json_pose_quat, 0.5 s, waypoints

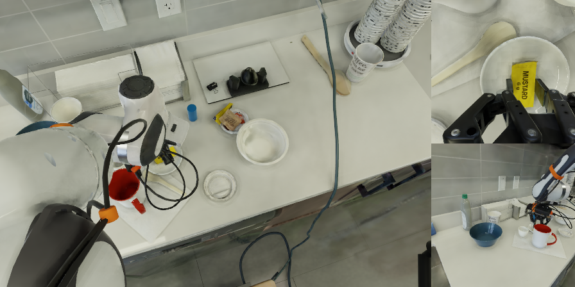R 511 -99 25, -1 0 -100, 98 20 -1, 33. Camera 134 -143 846, 40 -13 -91, -30 -95 0
{"arm": {"position": [0.511, -0.099, 0.025], "rotation": [0.004, -0.633, -0.774, 0.004], "gripper": 0.033}}

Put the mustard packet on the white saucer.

{"arm": {"position": [0.510, -0.100, 0.026], "rotation": [0.003, -0.638, -0.770, 0.001], "gripper": 0.054}}
